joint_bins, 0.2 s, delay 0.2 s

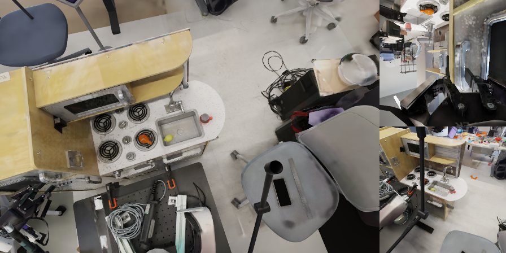R joints -52 -66 115 -124 -14 124 121, 401 300 319, 66 -70 -26, 73 69 -1, 36. Camera 254 -196 1070, 28 -8 -96, -27 -96 0

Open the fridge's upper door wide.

128 129 128 128 128 128 126 105
